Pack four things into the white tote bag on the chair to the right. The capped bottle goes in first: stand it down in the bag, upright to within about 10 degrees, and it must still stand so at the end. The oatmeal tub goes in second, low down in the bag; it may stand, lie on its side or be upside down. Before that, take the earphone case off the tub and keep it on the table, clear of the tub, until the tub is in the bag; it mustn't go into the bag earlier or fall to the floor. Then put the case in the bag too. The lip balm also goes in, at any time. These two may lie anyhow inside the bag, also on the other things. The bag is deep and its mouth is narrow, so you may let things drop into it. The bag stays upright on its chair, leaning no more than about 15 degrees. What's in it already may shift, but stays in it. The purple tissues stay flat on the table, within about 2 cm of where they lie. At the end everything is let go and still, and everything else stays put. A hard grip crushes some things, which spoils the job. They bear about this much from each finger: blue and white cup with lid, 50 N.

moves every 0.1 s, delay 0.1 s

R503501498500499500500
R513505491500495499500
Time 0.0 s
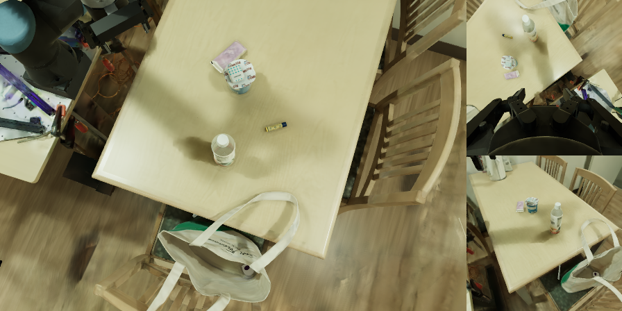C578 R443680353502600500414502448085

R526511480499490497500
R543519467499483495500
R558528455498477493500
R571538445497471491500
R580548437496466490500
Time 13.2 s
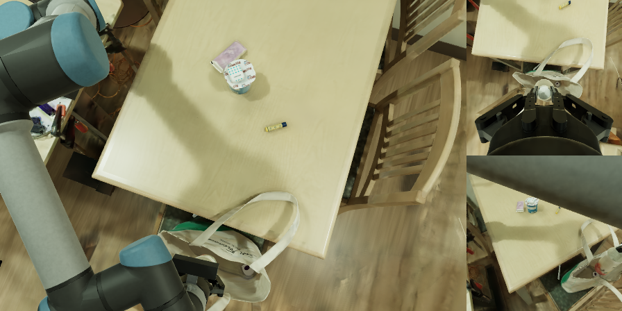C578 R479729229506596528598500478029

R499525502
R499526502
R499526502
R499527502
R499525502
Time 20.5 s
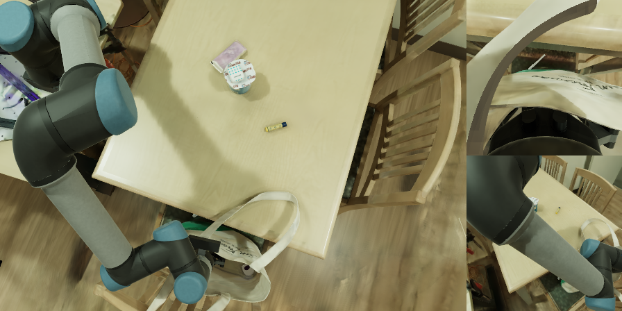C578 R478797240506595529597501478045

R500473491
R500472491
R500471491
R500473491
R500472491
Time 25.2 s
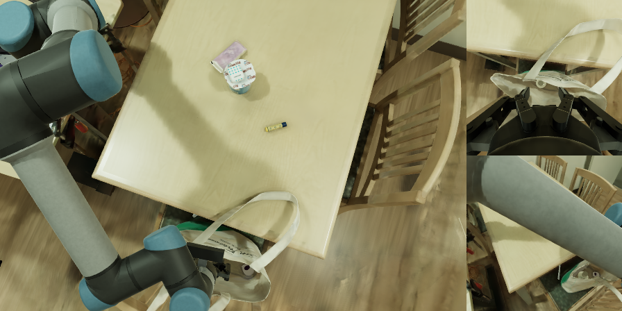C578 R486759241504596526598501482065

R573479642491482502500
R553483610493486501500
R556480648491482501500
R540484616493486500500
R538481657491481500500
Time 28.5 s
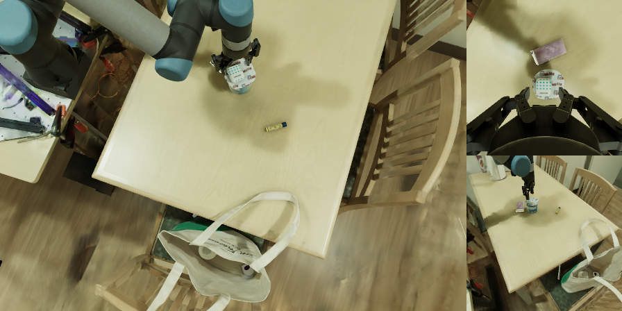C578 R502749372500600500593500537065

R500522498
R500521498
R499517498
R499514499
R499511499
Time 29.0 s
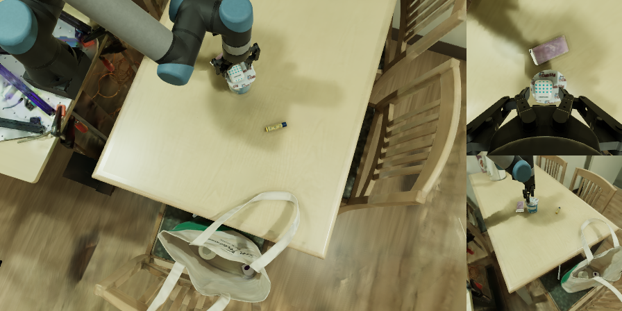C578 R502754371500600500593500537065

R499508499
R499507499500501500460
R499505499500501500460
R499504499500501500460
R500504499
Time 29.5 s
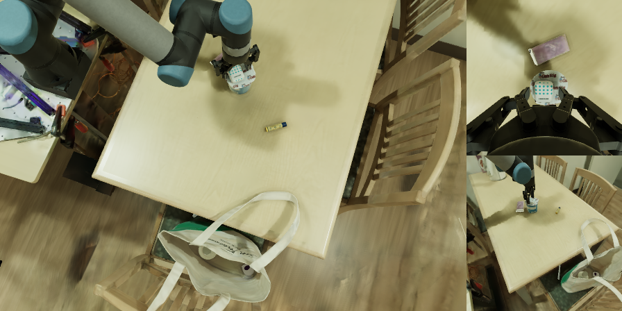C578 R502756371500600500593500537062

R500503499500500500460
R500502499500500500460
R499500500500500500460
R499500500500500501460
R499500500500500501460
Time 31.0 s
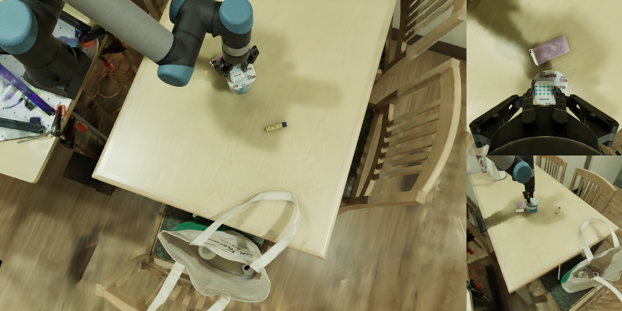C578 R502754371499600501592501538041

R521488508499484499490
R523492508500483499490
R524495509500482500490
R524497509500481500490
R524497509500481500490
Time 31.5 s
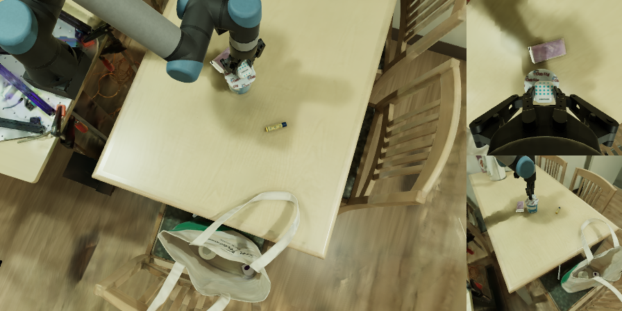C578 R508752373500600500585500553041

R524498510500481500490
R524498510500481500490
R524498510500481500490
R524498510500481500490
R524498510500481499490
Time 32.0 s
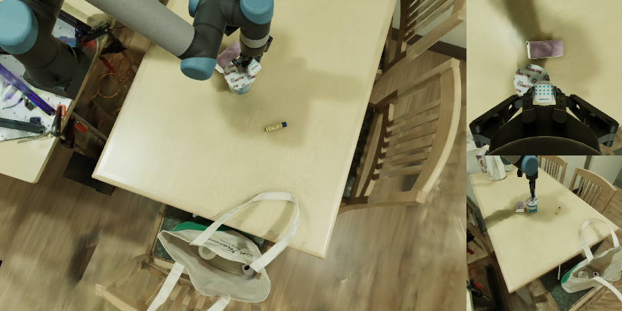C578 R514752376499600500573500568041

R524498510500481499490
R524498510500481499490
R524498510500481500490
R524498510500481500490
R524498510500481500490
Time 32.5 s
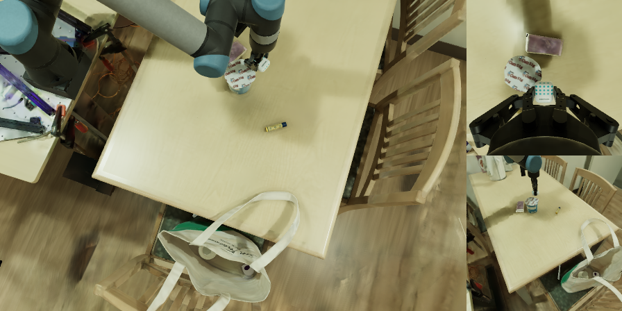C578 R521752378500600500559500581041

R524498510500481500490
R524498510500481500490
R524498510500481500490
R524498510500480500490
R524499510500480500490
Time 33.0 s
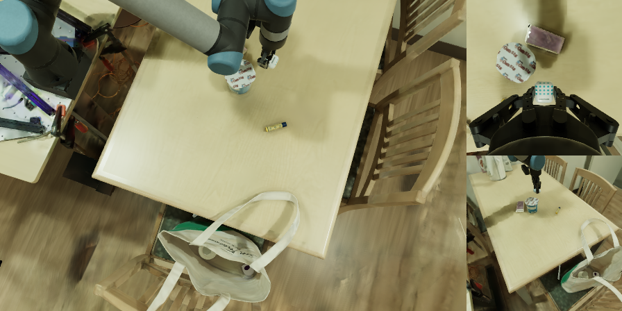C578 R528753381499600500543500590041

R524500510500479499490
R523501510500478499490
R522504510500476499490
R521506510500475500490
R520509509500473500490
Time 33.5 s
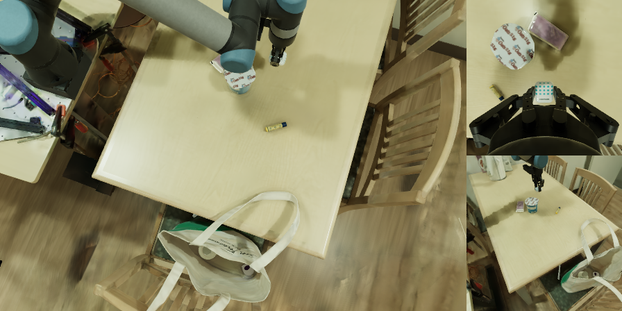C578 R534754383500600500522500598041

R518512509499472500490
R515515507499471500490
R512517506500471500490
R510518505500472500490
R507519503500473499490
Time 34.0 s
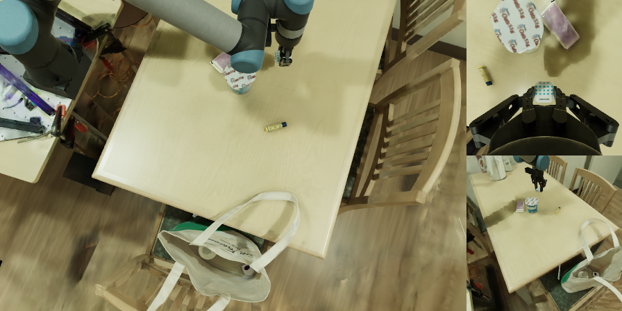C578 R538759385499600500493500600041

R506520503500474499490
R504521502500475499490
R503521502500475499490
R502522502500476500490
R501522502500476500490
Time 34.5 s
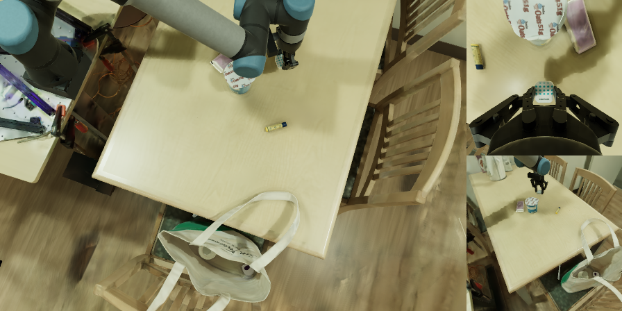C578 R540766385500600500468500595041

R501522502500476500490
R500522502500476500490
R500521502500477500490
R500517502500482500490
R500515502500487500490
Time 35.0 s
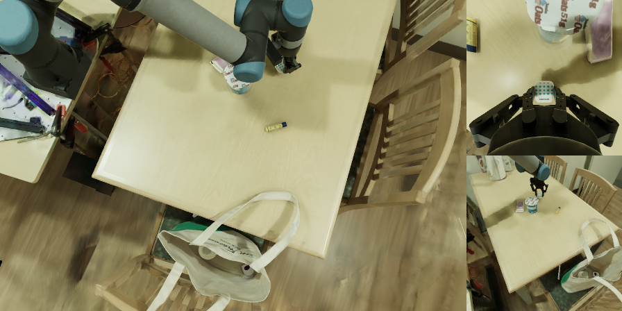C578 R540772385500600500446500584041

R500514502500492500490
R500511502500496500490
R500510502
R500507502
R500504502
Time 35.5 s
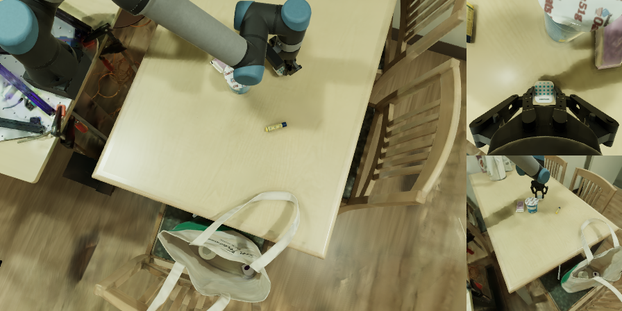C578 R540776384500600500442500581041

R500502502500499500524
R500501502500499500524
R500500502500499500524
R500500502500499500524
R500500502500499500524
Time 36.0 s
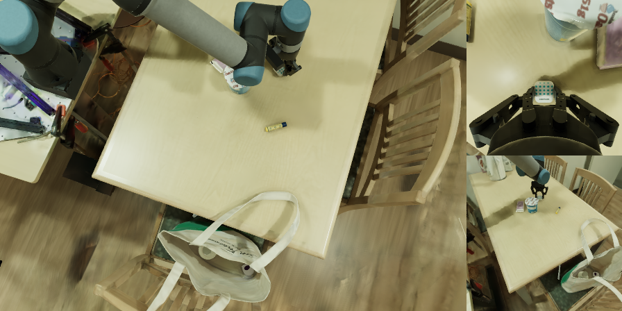C578 R540777385500600500441500581054

R500500502500499500511
hold
hold
hold
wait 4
R500494499500500500520
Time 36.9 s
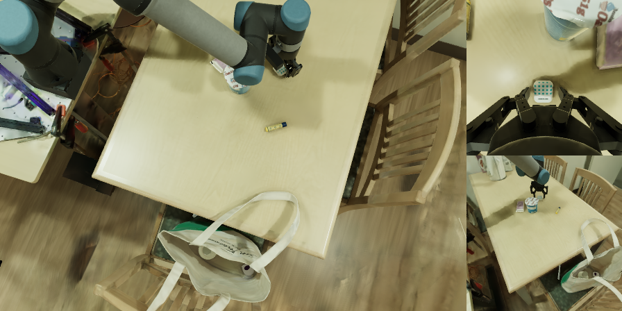C578 R540777385500600500440500580065

R500488499500500500520
R500483499500500500520
R501478499500500500520
R501475499500501500513
R501474499
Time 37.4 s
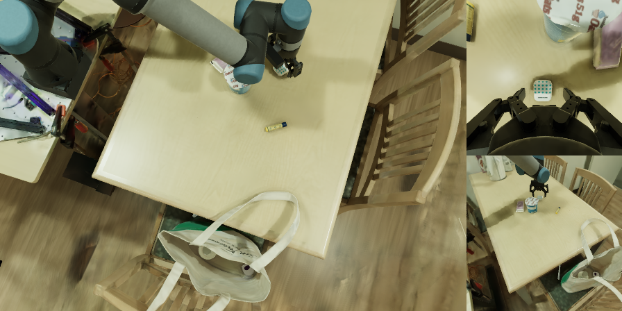C578 R539774385499600500440499580085

R502478499
R502483499
R503488499
R503491499
R503492499
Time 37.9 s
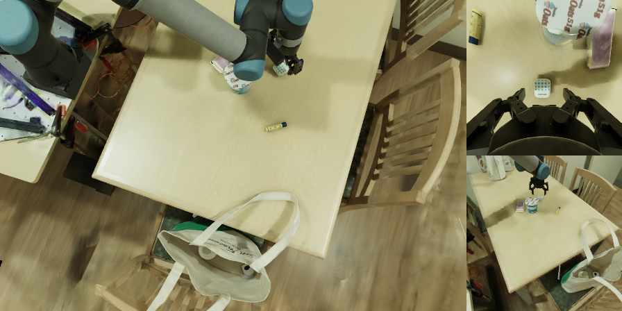C578 R539770385499600500441499581085

R503493499
R503494499
R503496499
R502497499
hold
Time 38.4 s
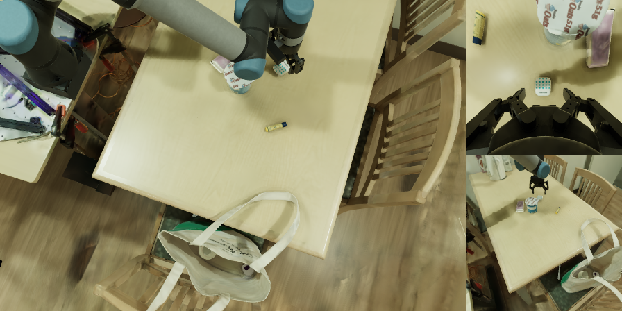C578 R540769385500600500441500581085

hold
hold
R499502500
R499502500
R499502500
R499502500
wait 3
R499496500
R499491500
R499491500
R499491500
R500493500
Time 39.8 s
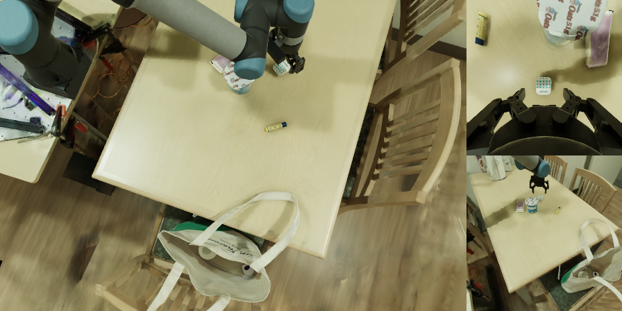C578 R540767385500600500441499581085

R500495500
R500496500
R500496500
R500497500
R500498500
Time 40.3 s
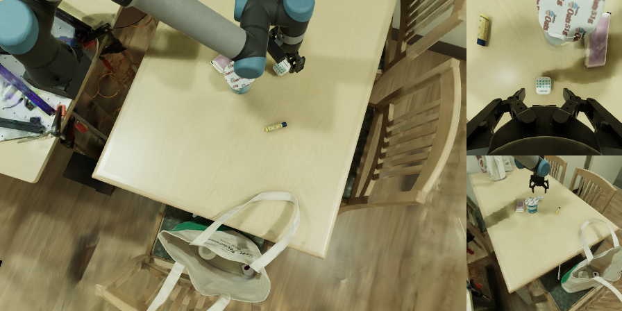C578 R540766385500600500441500581085

hold
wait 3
R499502500499500501500
R497504500498500504500
R494507500496501508500
R490510501493502514500
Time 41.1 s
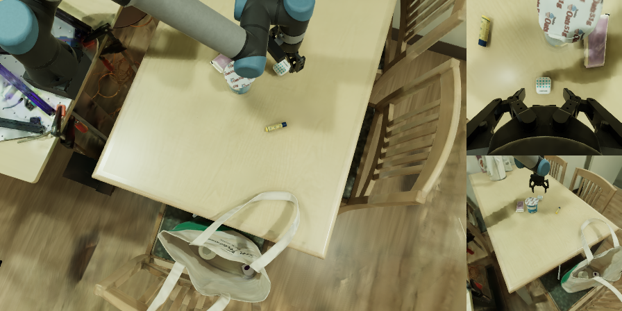C578 R539766385498600499441499581085

R486512501490503519500
R482513501487504524500
R478510500484503528500
R474506500481503530500
R472501500479501531500
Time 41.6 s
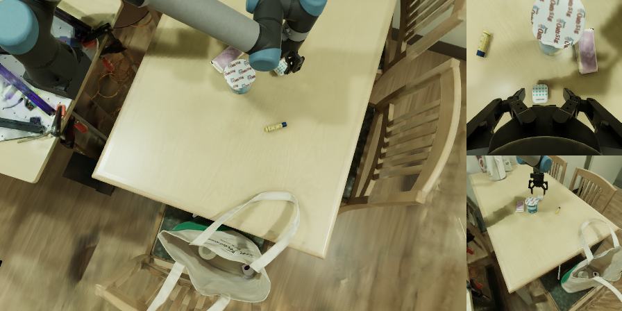C578 R534768385475596488445496583085

R472494499478499531500
R473489499477497530500
R476484499477496528500
R479481499479495525500
R483481499481494522500
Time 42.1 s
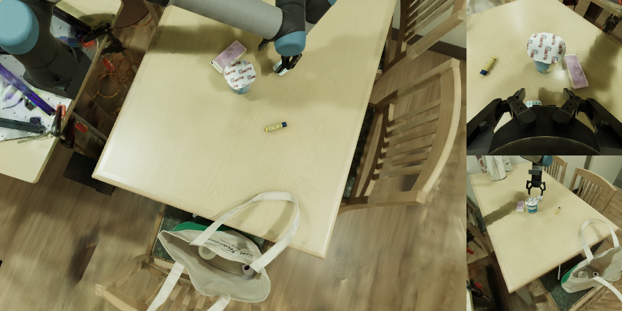C578 R527766384450581470445497583085

R487483500484495518500
R491487500488495513500
R495492500492497508500
R498497501495498505500
R499500501498499502500
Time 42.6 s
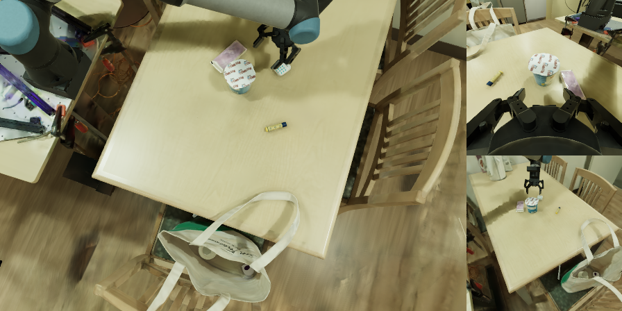C578 R523760384439565455441500581085

R500502501
R500503501
R501503501
R501502501
hold
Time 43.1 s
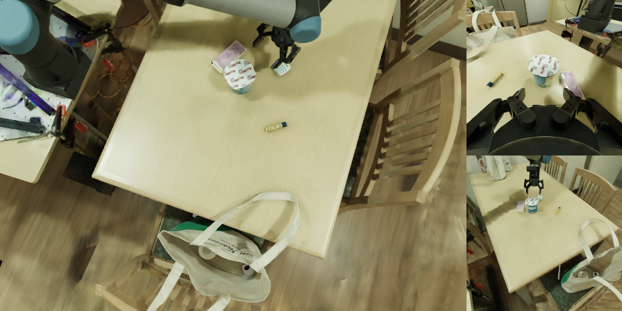C578 R523760384438564455441500580085

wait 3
R496503497497500503500
R493507494495500507500
R490510492493500510500
R488513490491500512500
R486514490491500513500
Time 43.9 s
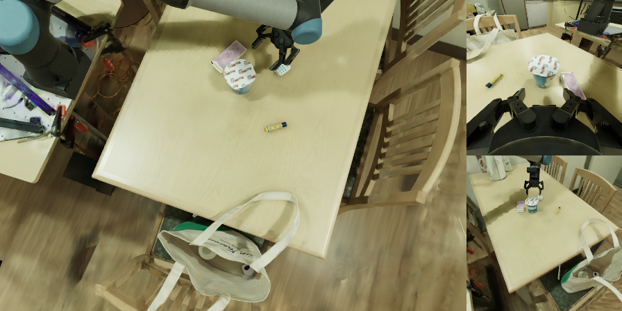C578 R521762383435559452441500580085

R486514489490500513500
R485514489490500513500
R485514489490500513500
R485514489490500513500
R485513489491500512500
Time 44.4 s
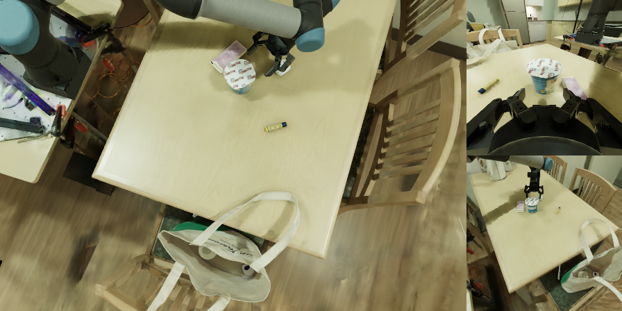C578 R517767380428545447441500581085

R484512488492500511500
R483510487493500510500
R483508486495500508500
R482507486496500506500
R481505485497500504500
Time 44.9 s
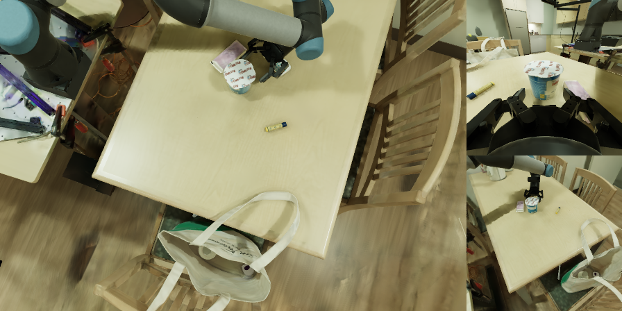C578 R513770377424533444441500580085

R480504485498500503500
R480501485
R481499484
R483498486
R484497487
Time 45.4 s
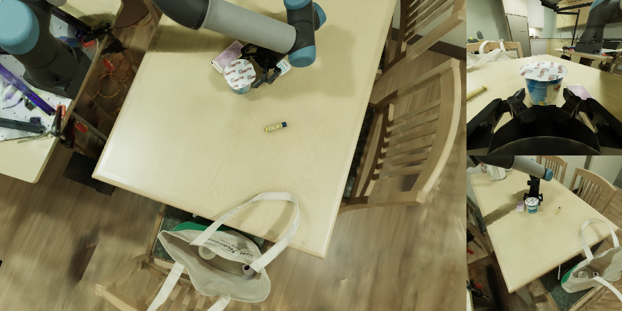C578 R507772373423530443440500580085

R488497489
R490497491
R493497493
R495496495
R497496496500500499460
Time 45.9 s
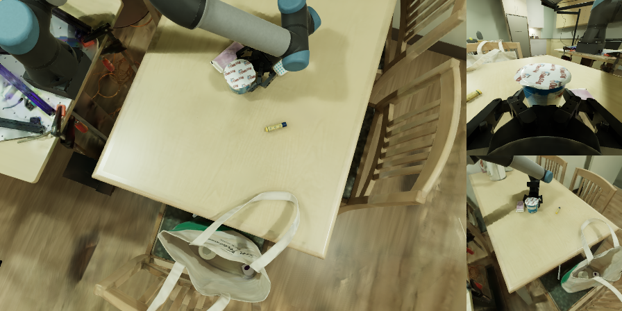C578 R504772371423530443440500580085

R499496497500500499460
R500496498501500499460
R500496498
R500496498501500500460
R500497499500500500460
